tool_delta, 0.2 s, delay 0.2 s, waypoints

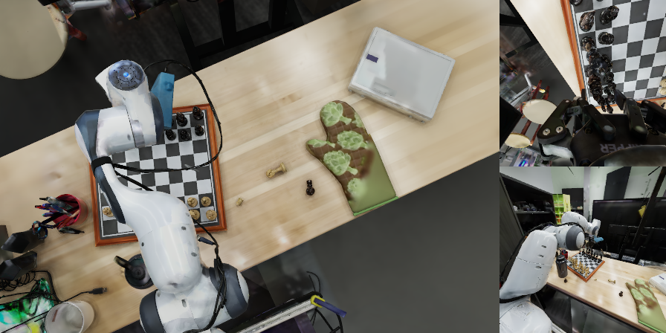R -312 1279 315, -18 98 -1, -5 -2 -100, 58. Camera 1413, 0 99 14, 100 0 0

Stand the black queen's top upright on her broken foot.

R505540459499502499507
